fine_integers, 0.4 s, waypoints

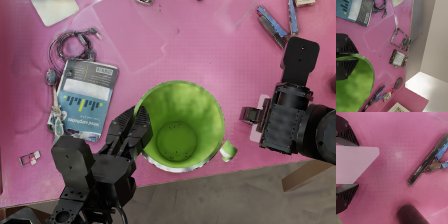R 354 -183 20, 18 -10 -98, -43 -90 1, 71. L 388 60 110, 74 -43 -52, -32 -90 29, 9. Camera 158 48 1026, 24 -4 -97, -17 -99 0
35441,-18316,2021,29957,-6844,3085,7133,38754,5959,11041,24174,-2194,12326,944

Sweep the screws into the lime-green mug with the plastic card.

35415,-18323,2014,29952,-6839,3081,5982,39360,6166,10617,24194,-2186,12302,0
